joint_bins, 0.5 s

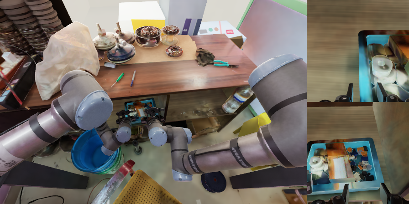R joints -1 -162 -75 -24 44 77, 339 66 167, 72 10 -68, 14 -99 0, 49. L joints -140 -175 -99 32 132 -52, 404 260 48, 74 15 -66, 20 -98 0, 39. Camera -76 57 895, 59 0 -81, 0 -100 0

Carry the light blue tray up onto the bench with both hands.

125 122 136 129 128 123 122 129 126 130 129 128 129 0
